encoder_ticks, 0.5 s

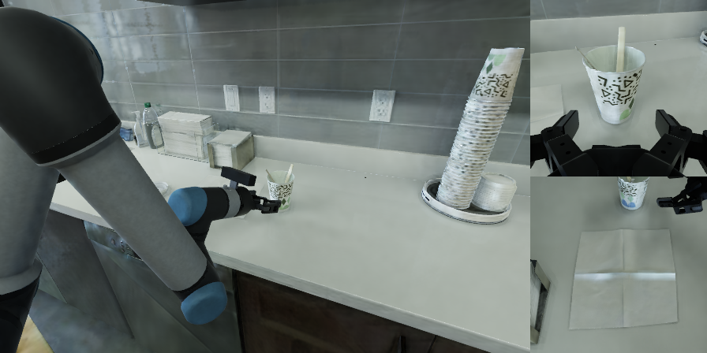R joints -220 -59 132 -226 -67 -11, 592 -197 77, 88 -23 -42, -26 -97 0, 85. Camera 12 -457 488, 81 36 -47, 39 -92 -3
-454,1373,3552,-521,1282,1922,85

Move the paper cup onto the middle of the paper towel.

-413,1435,3435,-472,1246,1942,85
